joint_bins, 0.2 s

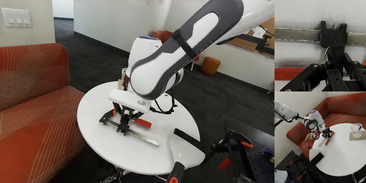R joints 15 50 -13 -106 23 154 64, 610 4 19, -1 0 -100, 99 17 -1, 24. Camera 489 410 424, 22 -83 -51, -89 -39 25

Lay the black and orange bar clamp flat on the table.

128 128 128 128 128 128 129 187
